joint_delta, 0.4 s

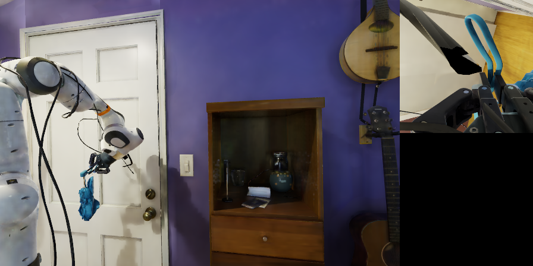R joints -9 -6 24 -133 60 102 134, 377 316 -294, -33 76 -56, 39 -43 -82, 13. Camera -155 -722 -97, 84 55 -1, 55 -84 -2

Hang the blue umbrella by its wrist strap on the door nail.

R539483543468628636516487
